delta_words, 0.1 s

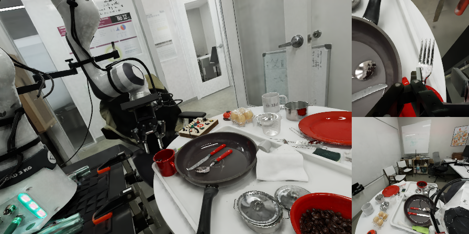R -170 300 552, 8 80 -60, -99 0 -13, 46. Camera 450, -10 34 93, 96 28 0

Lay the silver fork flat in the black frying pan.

R right 1 down 1 near 1 tipaway 0 close 1
